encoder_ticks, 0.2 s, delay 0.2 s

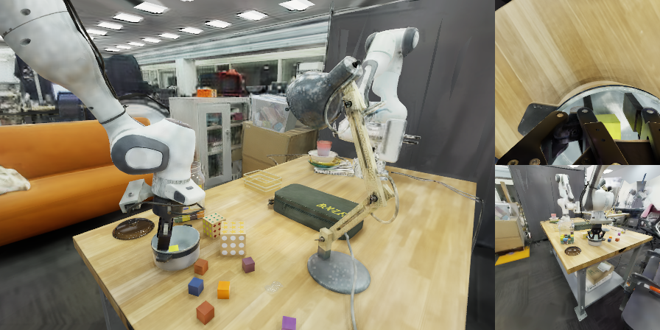R joints 23 37 -25 -121 39 141 12, 520 -10 28, -14 16 -98, 71 70 1, 36. Camera 143 -477 440, 84 46 -29, 49 -87 1
2310,2470,1762,669,2491,3652,2181,36

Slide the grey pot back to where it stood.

2341,2426,1752,615,2485,3669,2195,36
